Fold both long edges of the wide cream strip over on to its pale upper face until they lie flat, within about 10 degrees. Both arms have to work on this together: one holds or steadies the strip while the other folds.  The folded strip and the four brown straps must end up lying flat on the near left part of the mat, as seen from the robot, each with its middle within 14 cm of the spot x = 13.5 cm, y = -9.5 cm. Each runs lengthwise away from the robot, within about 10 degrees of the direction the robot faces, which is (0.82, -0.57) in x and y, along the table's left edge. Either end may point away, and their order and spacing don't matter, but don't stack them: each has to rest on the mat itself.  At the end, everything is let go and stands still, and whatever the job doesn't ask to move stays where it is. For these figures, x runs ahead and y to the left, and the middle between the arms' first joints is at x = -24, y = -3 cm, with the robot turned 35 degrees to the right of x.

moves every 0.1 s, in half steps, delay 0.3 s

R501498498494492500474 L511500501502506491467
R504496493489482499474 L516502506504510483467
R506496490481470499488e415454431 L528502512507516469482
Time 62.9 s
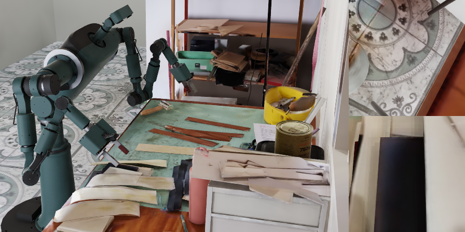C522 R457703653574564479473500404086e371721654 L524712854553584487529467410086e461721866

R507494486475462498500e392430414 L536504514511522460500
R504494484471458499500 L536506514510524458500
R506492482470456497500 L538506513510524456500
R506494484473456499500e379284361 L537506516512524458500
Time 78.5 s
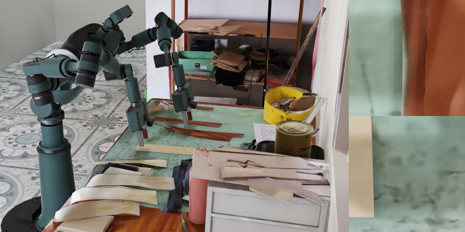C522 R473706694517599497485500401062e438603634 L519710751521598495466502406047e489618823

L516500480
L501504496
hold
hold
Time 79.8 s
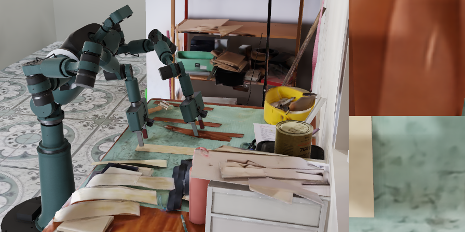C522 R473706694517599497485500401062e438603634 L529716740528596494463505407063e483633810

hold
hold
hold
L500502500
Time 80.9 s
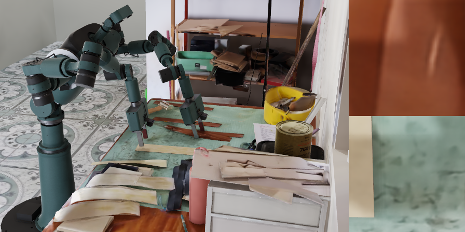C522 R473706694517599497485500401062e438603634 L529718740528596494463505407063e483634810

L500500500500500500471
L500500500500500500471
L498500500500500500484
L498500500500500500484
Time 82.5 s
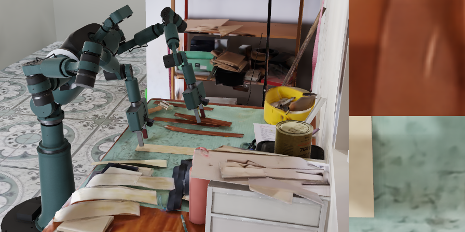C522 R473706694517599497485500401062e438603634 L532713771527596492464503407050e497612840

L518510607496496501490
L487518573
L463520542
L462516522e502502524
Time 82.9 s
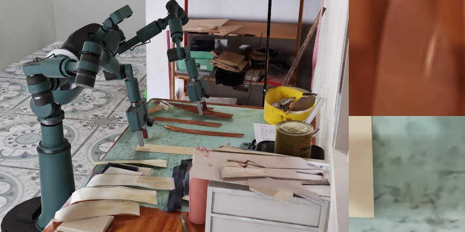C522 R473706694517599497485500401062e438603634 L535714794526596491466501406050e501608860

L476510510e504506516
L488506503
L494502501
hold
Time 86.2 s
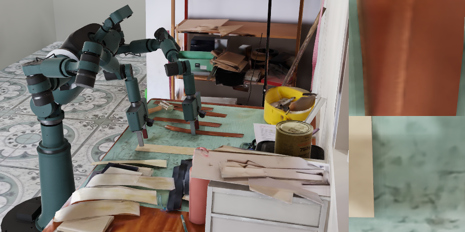C522 R473706694517599497485500401062e438603634 L524718747513599496474499404056e489633817

hold
L500500500500500500465
L500500500500500500465
L500500500500500500480
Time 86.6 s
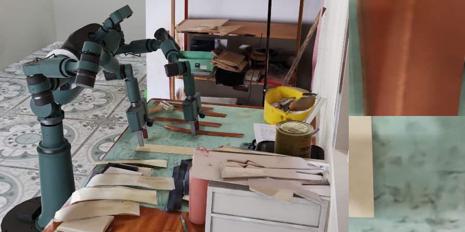C522 R473706694517599497485500401062e438603634 L524719747513599496474499403056e489633817

L500500498500500500483
L500500500500500500483
L500500500500500502483
L501480504
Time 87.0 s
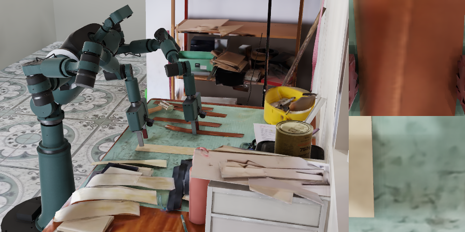C522 R473706694517599497485500401062e438603634 L525719747514599496474499403039e489633817

L498462509
L495468547
L495480586500496498490
L499486601
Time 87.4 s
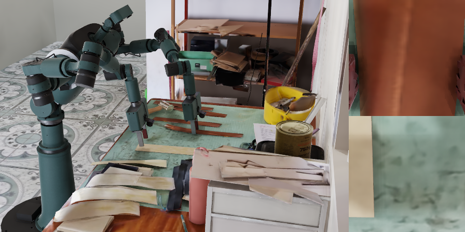C522 R473706694517599497485500401062e438603634 L524717748512599496473500404039e490632819

L497492604500496498490
L497496602500494500490
L493498603
L501506580500496498490
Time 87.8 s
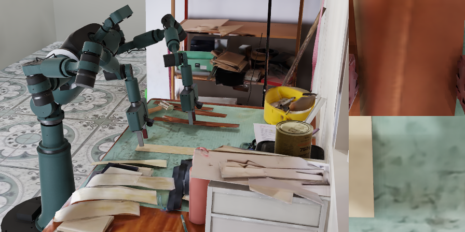C522 R473706694517599497485500401062e438603634 L521714765512599496475499403039e497619835

L501516560e516502554
L501522529e513516528
L502524508
L502514501
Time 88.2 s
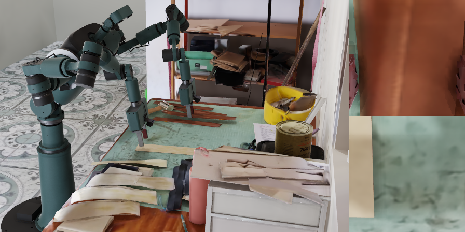C522 R473706694517599497485500401062e438603634 L520715784513599496478499402039e501613851

L502502501
hold
hold
hold
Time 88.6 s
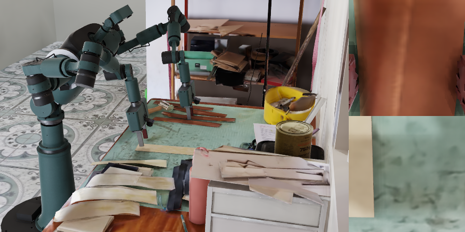C522 R473706694517599497485500401062e438603634 L520718787514599496478499402039e503615854

hold
R520506507500502502514 L502500500500498500514
R540510513501502506514 L502500500500498500506
R565516523503500512500 L502480501
R584522531502502516500 L503462503500500502500
R590524529501502514500e553526565 L522468523503502512500
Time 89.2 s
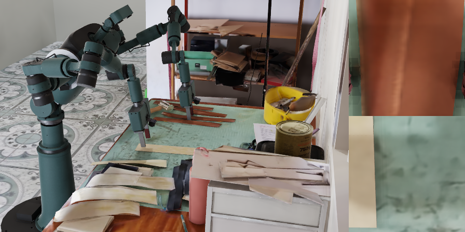C522 R476706694516599497484500401073e440604636 L520718787514599496478499402046e503614855

R580522532503500514500e547522571 L542478545505504519500
R556514525503502512500 L538490538504500517500
R541512515502502508500 L523500527503500514500
R518506508e510500524 L512502514500500508500
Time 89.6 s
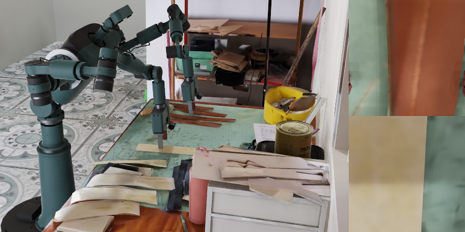C522 R494711700505600498484499401076e450611646 L524712790508600498476500403045e503614857

Re500486515 L503500503
hold
hold
hold
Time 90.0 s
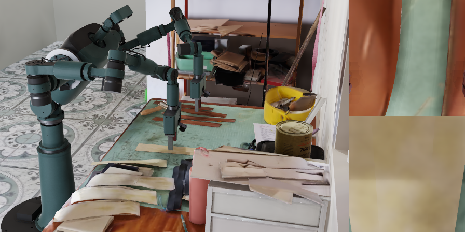C522 R500713703500600500483500401076e455614653 L528712795500600500476500403044e505618861

hold
R499516502
R499532504498502500500
R500528502
R500524502e502494518
R500516502e500488518
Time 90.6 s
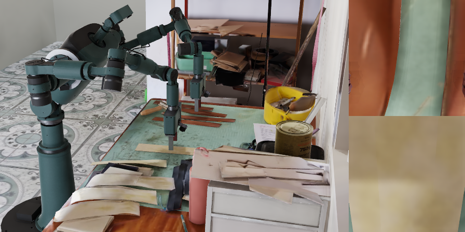C522 R501714703500600500483500401076e455613654 L528712795500600500476500403044e505618861

R498512499
R498506500
hold
hold
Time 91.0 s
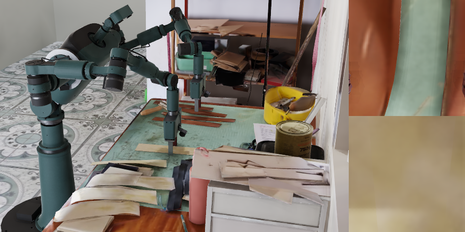C522 R501719703500600499483499402076e456614657 L528712795500600500476500403044e505618861

hold
R500500500
R502498500
hold
hold
hold
hold
R500502500
R500502500504500499500
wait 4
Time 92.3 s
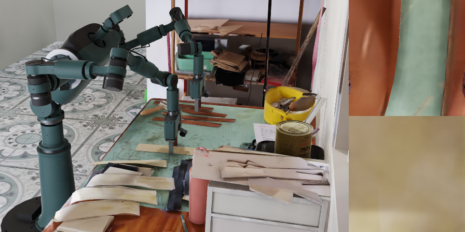C522 R501719704501600500483500401076e456614657 L528712795500600500476500403044e505618861

R498500500500500500477
R498500500500500500477
R500500502500500500489
R500500500500500500494
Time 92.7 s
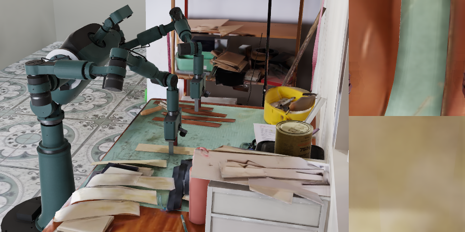C522 R501719703501600500483500402070e456614656 L528712795500600500476500403044e505618861

R500500500500500500494
R500500500500500500494
R498480507500500500504
R497458513
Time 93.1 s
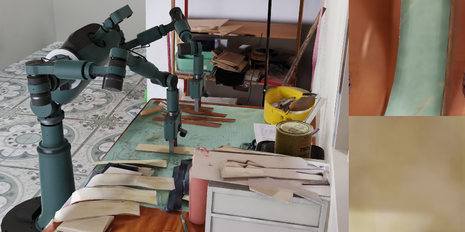C522 R501719703501600500482500402059e456613657 L528712795500600500476500403044e505618861

R491470556
R489486596500504500500
R485496613e516488595
R485498613498502500500e511492602
R483500612
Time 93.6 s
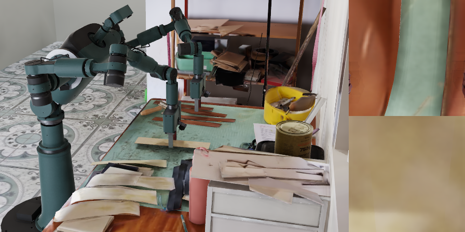C522 R500714711501600500481500402059e456611662 L528712795500600500476500403044e505618861

R483500612498502500500
R485500611500504500500
R486500611500504500500
R486510592e492518591
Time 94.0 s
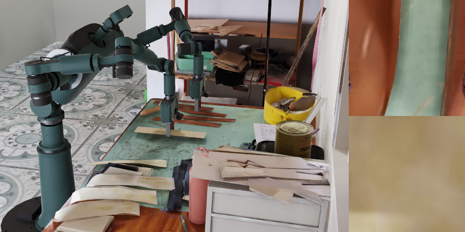C522 R497714736501600499479500402059e459611682 L528712795500600500476500403044e505618861

R486522576e489520579
R493526537
R497526511498500500500
R500516500
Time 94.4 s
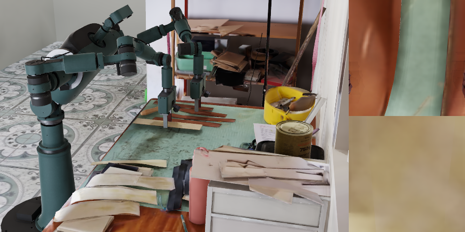C522 R494715758500600500477500403059e458615700 L528712795500600500476500403044e505618861

R500504498
hold
hold
hold
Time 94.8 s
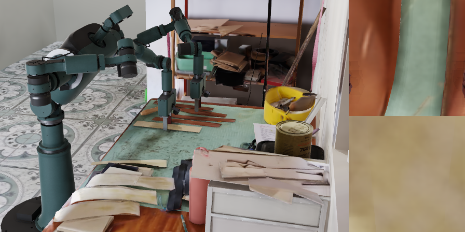C522 R494719760500600499476499403059e458618705 L528712795500600500476500403044e505618861

hold
R500500500500500500514 L493500479500500500529
R500500500500502500514 L486502460500500500529
R486488503497502486506 L477502432502502500515
R475476506496500474500 L471502410
R468484506494498475500 L465502402
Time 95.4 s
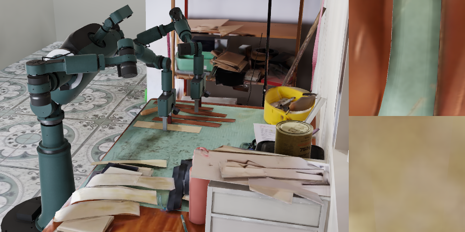C522 R494719760500600499476499403069e458617705 L528711793500600500476500403065e504618858

R463494507494500477500 L465502400
R476498504497500488500 L466504405
R496500499 L466504414500502498500
L476502436
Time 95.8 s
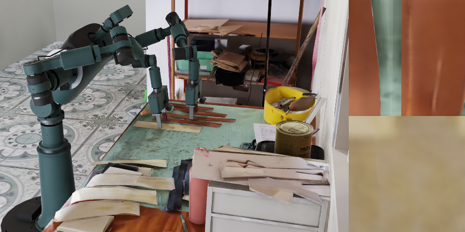C522 R488717762516599496475500403072e452607709 L522712774500600500476500403073e500621841

L483502457
L491502480
L499500494
hold
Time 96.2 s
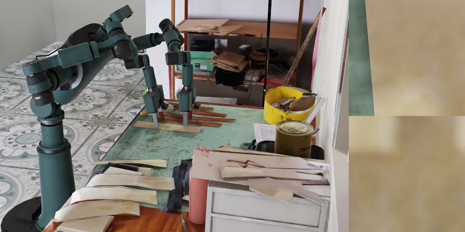C522 R486716763519598495476500403072e449603712 L516712758501600500476500403073e494625826

hold
hold
R498500499500500498460
R498502499500498498460
R500504498500498500460
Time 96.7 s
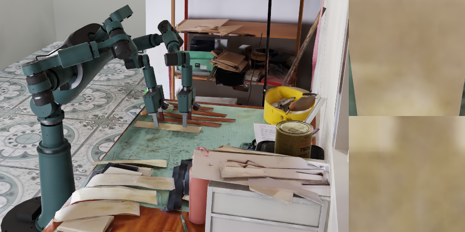C522 R486716763519598495476500403072e449603712 L515712756501600500475500403073e493626824

R500506500500500500461
R500506500500500500474 L500516500
R500506500500500500492 L500532500500502502500
R498506500 L500532500
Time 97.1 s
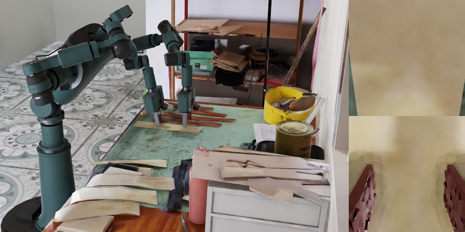C522 R486717762519598495476500403018e449603712 L515712756501600500475500403073e493626824

R498508500 L500524500
R500506500 L500516500
R500504500 L500512500
L500506500
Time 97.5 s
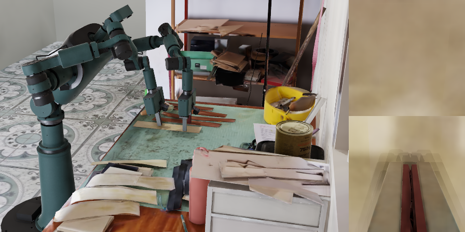C522 R486718762519598495476500403000e449604712 L515717756500600500475500403073e493629823

hold
hold
hold
L500500500500500500480
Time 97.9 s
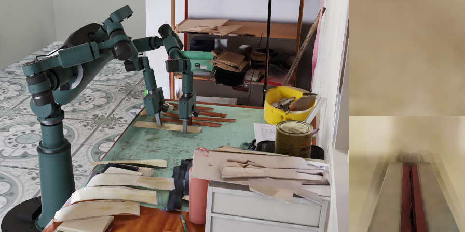C522 R486719762519598495476500403000e450604712 L516719756500600500474500403073e493630823

L502500500500500500480
L500498500500500500491
L498502500500500500494
L498498500500500500495
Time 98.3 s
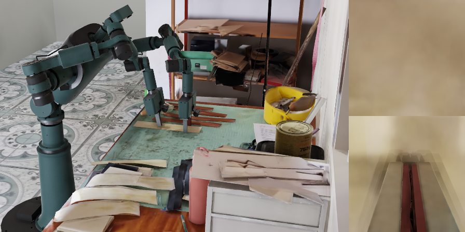C522 R486719762519598495476500403000e450604712 L516719756500600500474500403061e493630823

L500498500500500500495
L500498498500500500505
L500494500
L500490500
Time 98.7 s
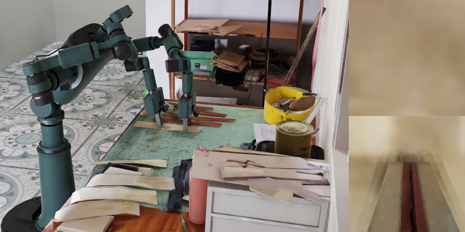C522 R486719762519598495476500403000e450604712 L516719756500600500475500403059e493630823

L500492500
L500492500
L500492500
L500496500
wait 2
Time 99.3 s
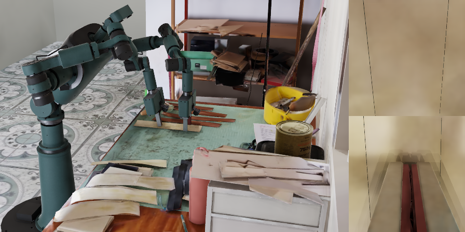C522 R486719762519598495476500403000e450604712 L516717756500600500475500403058e493629823

hold
L500504500500498500514
L500508500500498500513
L500510500
